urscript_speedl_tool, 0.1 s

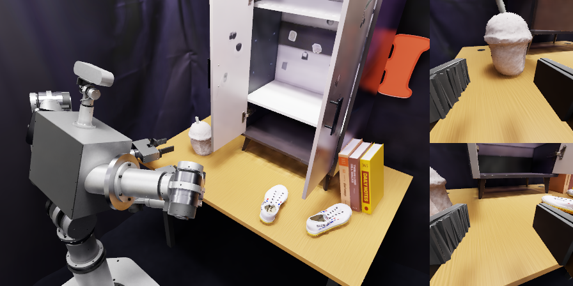R -93 925 1118, 83 12 55, 55 0 -83, 72. L -241 929 1340, 83 11 55, 56 0 -83, 72. Base. Camera 1033, 0 56 83, 100 0 0

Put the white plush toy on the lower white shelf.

speedl(in_tool([0.000, 0.000, 0.000, 0.00, 0.00, 0.00]), a=5) # right
rq_move(1) # right
speedl(in_tool([0.000, 0.000, 0.000, 0.00, 0.00, 0.00]), a=5) # left
rq_move(0) # left
set_base([0.041, 0.033, 0.00])
